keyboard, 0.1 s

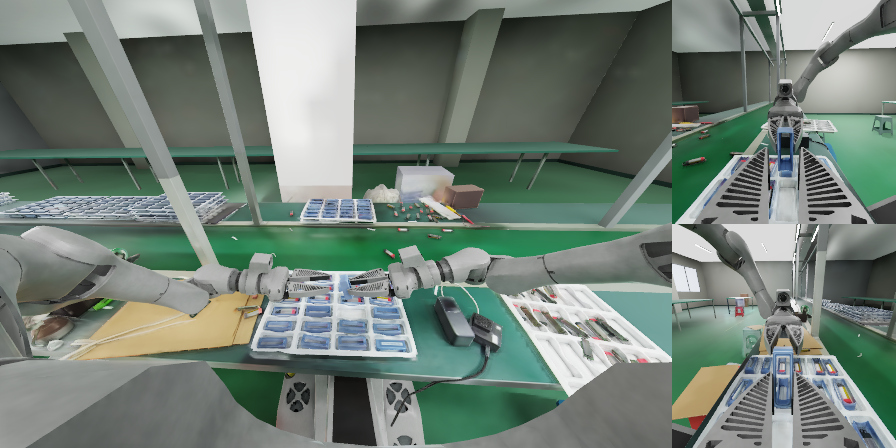R 40 444 390, -97 24 1, 2 0 100, 24. L -43 431 393, 100 5 -1, -1 0 -100, 39. Base. Camera 577, -1 50 86, 100 2 0

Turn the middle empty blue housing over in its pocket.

R> r1 j1 x24 L> d7 r8 w5 i1 l2
